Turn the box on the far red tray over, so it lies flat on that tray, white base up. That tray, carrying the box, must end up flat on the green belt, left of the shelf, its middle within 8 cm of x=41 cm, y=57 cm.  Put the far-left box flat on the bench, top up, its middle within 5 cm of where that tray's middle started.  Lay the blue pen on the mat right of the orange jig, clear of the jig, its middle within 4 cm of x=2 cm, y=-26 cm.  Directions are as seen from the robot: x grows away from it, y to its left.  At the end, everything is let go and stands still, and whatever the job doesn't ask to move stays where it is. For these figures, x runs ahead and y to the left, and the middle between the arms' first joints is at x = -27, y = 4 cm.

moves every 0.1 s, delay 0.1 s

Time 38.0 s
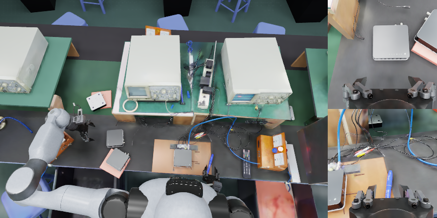C565 R566814292519560578598496479048e568734159 L390804349527596506510504401089e371700260

R495505498499502501500e527506507
R495503499
R497501500
Re508501502
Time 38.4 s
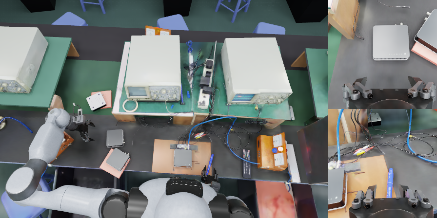C565 R565815291520561577597496477048e574736160 L390804349527596506510504401089e371700260

Re508501502
hold
hold
hold
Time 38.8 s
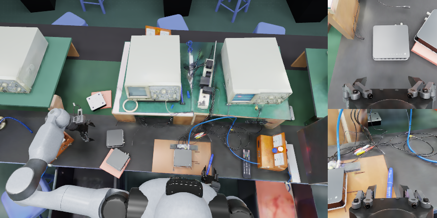C565 R565815291520561577597496478048e576737161 L390804349527596506510504401089e371700260

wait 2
R504510504
R508519508
R510521509500500499492e518518513
R509520509500500499492e521516514
R504518507500499499492
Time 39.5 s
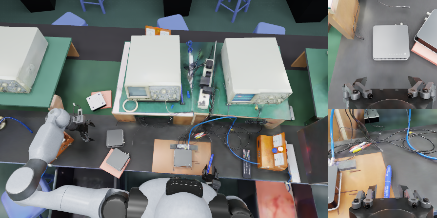C565 R568823294520561577597497477042e579742164 L390804349527596506510504401089e371700260

R502515505
R501508502500500500460
R500502500500500501461e512501504
R500500500500500500473e514499504
